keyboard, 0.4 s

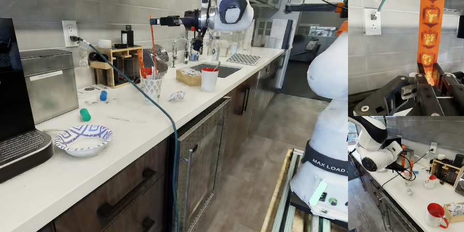R -73 9 902, -99 8 8, -8 1 -100, 17. Camera 343, 2 39 92, 100 -5 0

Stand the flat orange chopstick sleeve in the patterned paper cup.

> d13 w12 j3 x17
